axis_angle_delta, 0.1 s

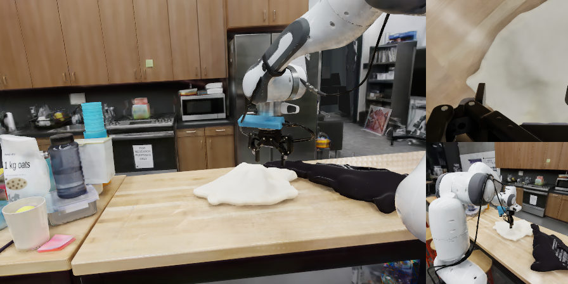R 556 49 128, 0 1 -100, 80 61 1, 89. Camera -229 449 431, 94 -25 -24, -27 -96 -6

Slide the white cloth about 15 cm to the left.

position: 1.0 0.2 -0.8; rotation: -0.82 0.13 0.55 0.1
